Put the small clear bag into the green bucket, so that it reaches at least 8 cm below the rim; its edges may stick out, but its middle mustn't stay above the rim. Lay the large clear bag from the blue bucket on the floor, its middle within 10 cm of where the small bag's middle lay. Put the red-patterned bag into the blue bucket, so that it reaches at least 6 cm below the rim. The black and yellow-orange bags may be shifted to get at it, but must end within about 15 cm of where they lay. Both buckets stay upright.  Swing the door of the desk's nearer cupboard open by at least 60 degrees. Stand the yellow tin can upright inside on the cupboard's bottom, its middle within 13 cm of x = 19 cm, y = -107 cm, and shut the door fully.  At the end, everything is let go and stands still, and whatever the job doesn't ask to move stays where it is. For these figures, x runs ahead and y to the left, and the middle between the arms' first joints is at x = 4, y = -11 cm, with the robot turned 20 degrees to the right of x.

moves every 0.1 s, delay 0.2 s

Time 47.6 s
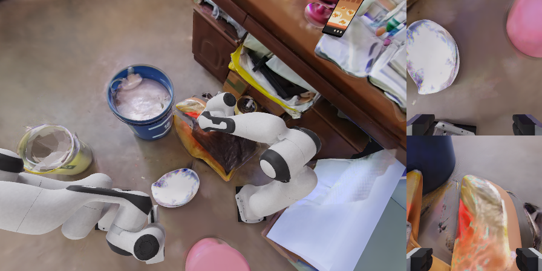C572 R535767369472594520557500582078e592648283 L479731214501600500515500401072e370650254

L495490488
L496493491
L497494492499501500500
L496494492
L496494493
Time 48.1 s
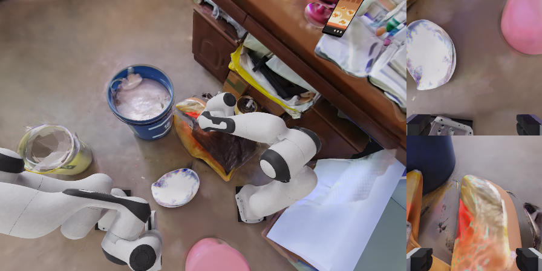C572 R535767369472594520557500582078e592648283 L477727208500600501514501401078e369650255

L497495493
L497495493
L498497495
L499498496
L499499498
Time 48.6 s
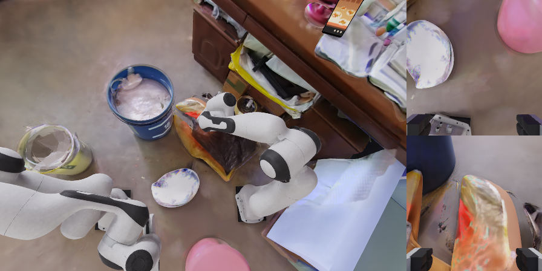C572 R535767369472594520557500582078e592648283 L476724206501600501514501401078e369651255

L499499498
L499499498
L499499498
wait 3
R496514505
R492527509
R489536512
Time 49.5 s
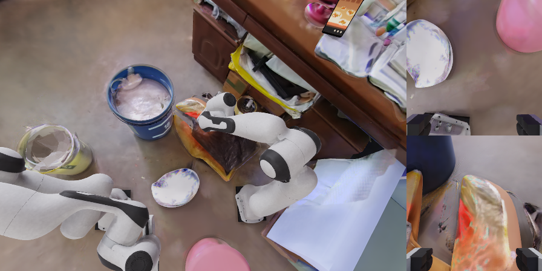C572 R535767369472594520557500582078e591649284 L476724205500600500513500401078e369651256

R490533512
R490529510
R490530509
R490532508
R489531508
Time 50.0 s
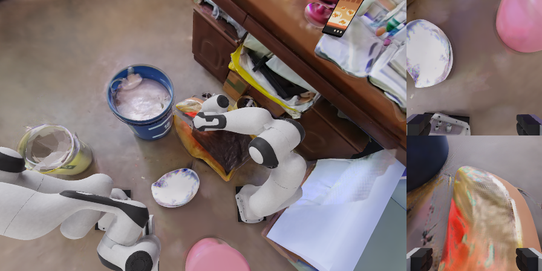C572 R530784374472594519557500582078e586659296 L476724205500600500513500401078e369651256

R491524507
R493519505
R497508503500501500495
R499502501500501499495
R500498500500500499491
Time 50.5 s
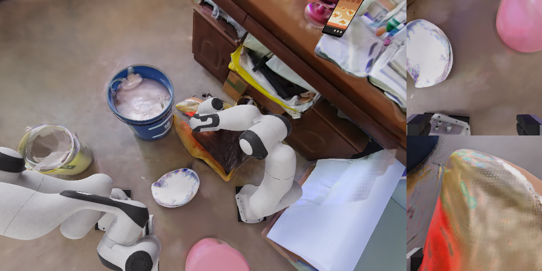C572 R526798378472594519558500582073e582669305 L476724205500600500513500401078e369651256

R500499499500500500491
R500499499500500500491
R501500499499500500491
R500500499500500500495
R500499499500500500491
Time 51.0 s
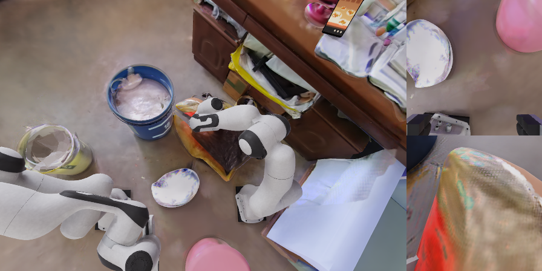C572 R526797378472594520558500582061e581670305 L476724205500600500513500401078e369651256

R500500499500500500495
R500500499500500500495
R501489504500500500495
R502478510500500500506
R503460512
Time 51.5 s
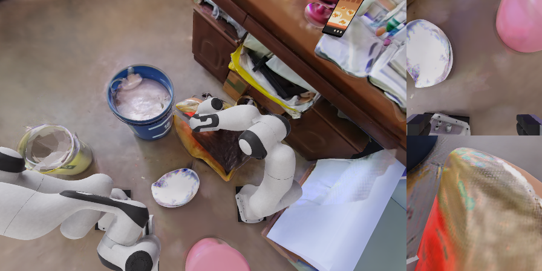C572 R526797378472594520558500582061e582667303 L476724205500600500513500401078e369651256

R502451511
R501445505
R501444501
R501443500
R501443501
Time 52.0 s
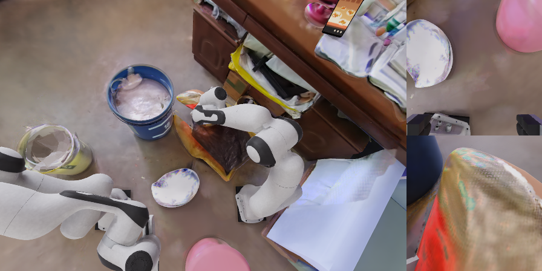C572 R527774382472594520558500582061e586658295 L476724205500600500513500401078e369651256

R501468501
R500492501
R499507501
R499502502
R499495502
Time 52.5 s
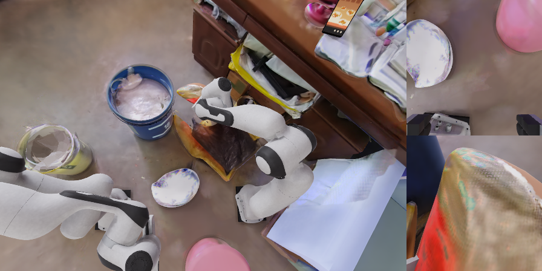C572 R527758382472594519558500582061e590650286 L476724205500600500513500401078e369651256

R500497501
hold
hold
hold
hold
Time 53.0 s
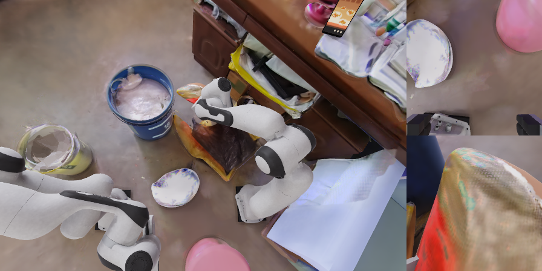C572 R527757382472594519558500582061e590650285 L476724205500600500513500401078e369651256

R500490501
R501479501501500501500
R503458500502500503500
R505445499502500504500
R506441498502500504500
R505443498502500504500
R503446500502500504500
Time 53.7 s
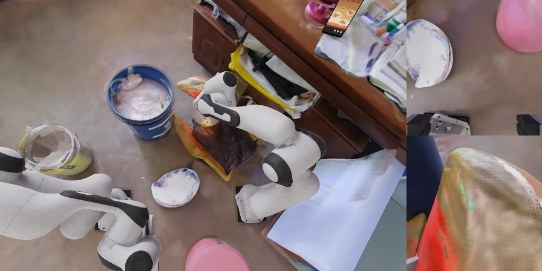C572 R528735383468592524558499581061e595645277 L476724205500600500513500401078e369651256

R503445500502500504500
R502444499502500504500
R500444498502500504500
R488447495502500504500
R479450493502500505500
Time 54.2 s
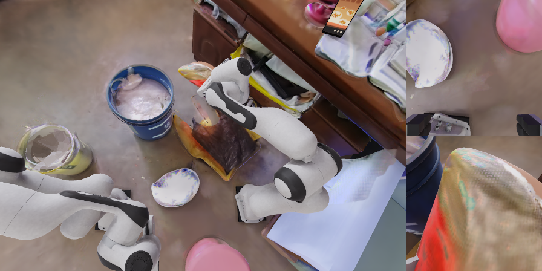C572 R529709384462588528559499581061e600640267 L476724205500600500513500401078e369651256

R469464490502500504500
R468475489502500503500
R467488490502500502500
R466492491502500503500
R467496492
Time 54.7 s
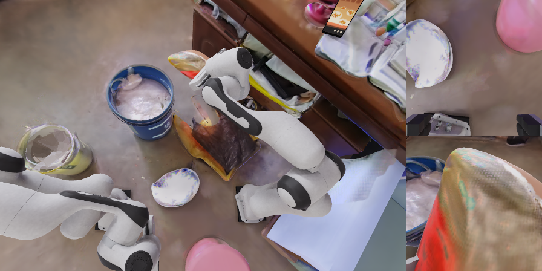C572 R516688379456584532559500581061e600639262 L476724205500600500513500401078e369651256

R467497491502500502500
R467498491
R467500490502501502500
R467501491
R467499491501500502500
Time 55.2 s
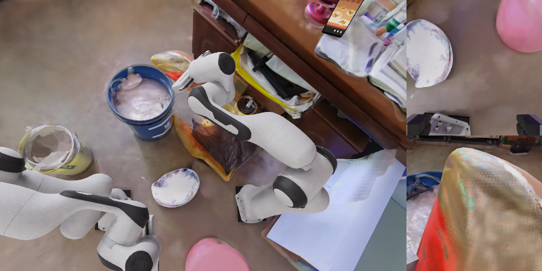C572 R497687373453581535559500581061e596641265 L476724205500600500513500401078e369651256

R467499491501500502500
R467499491
R467501491502501501500
R466500491
R466499491501500502500
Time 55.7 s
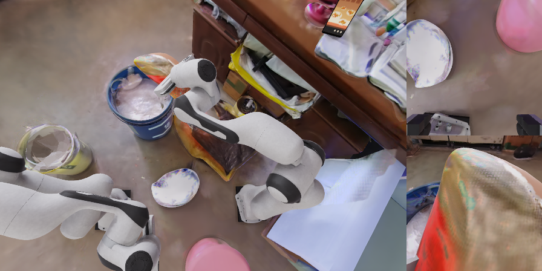C572 R481687369451579536560500580061e591643269 L476724205500600500513500401078e369651256

R466499491501500502500
R467499491
R468505491501501501500
R468509493
R470511494
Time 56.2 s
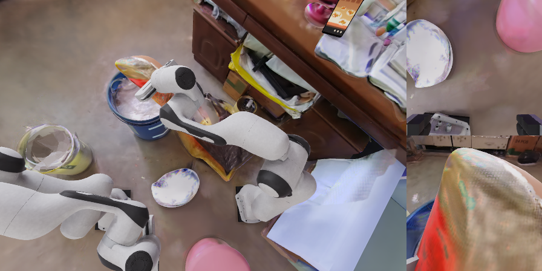C572 R462687363448577538560500580061e582647274 L476724205500600500513500401078e369651256

R477519497499500499500
R486527499498500497500
R490532501498500496500
R492532502498500496500
R495532502497500496500
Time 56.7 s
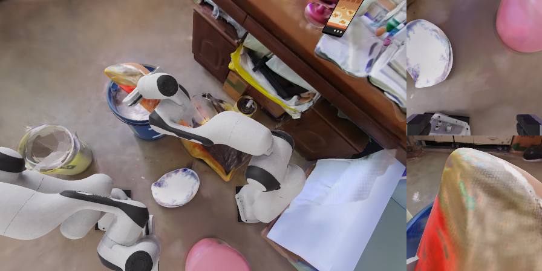C572 R452698361450579537560500580061e575652278 L476724205500600500513500401078e369651256

R499533503496500495500
R499531502495500494500
R498530500495500493500
R499528500495500492500
R500526501495500492500
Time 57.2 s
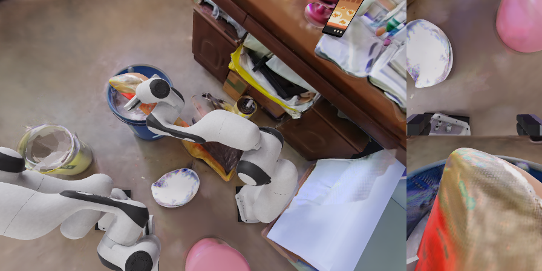C572 R450717361459586530560500580061e569659283 L476724205500600500513500401078e369651256

R500524501494500492500
R500523500494500493500
R499514500496500496518
R499503500499499499518
R501496500500499500512
